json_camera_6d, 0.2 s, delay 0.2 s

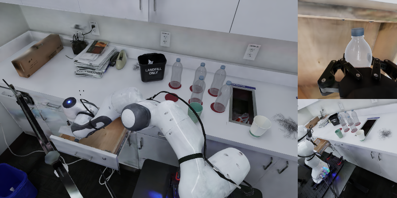R -428 211 1230, -10 57 81, -96 -26 6, 71. Camera 893, 0 -71 -70
{"arm": {"position": [-0.428, 0.211, 1.230], "rotation": [-0.247, 0.778, -0.577, -0.964, -0.258, 0.064], "gripper": 0.071}}

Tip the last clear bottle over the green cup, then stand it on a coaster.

{"arm": {"position": [-0.408, 0.183, 1.191], "rotation": [-0.243, 0.755, -0.609, -0.968, -0.231, 0.100], "gripper": 0.031}}
